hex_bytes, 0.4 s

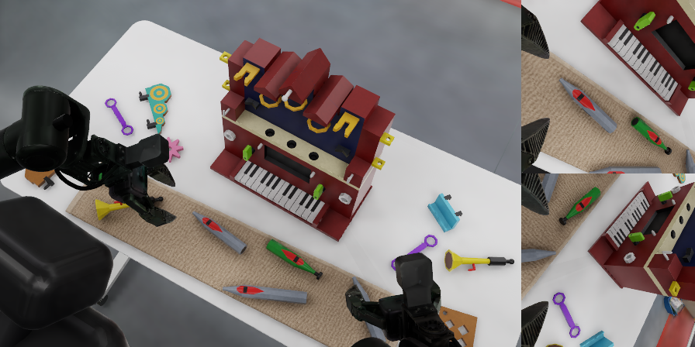R 219 1036 358, -12 70 70, 99 0 17, 96. L -181 1091 543, 51 86 7, 10 2 -99, 72. Camera 1204, 0 87 49, 100 0 0

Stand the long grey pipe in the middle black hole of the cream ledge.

800800800800800800000A33BB8A8D78B6728EB712
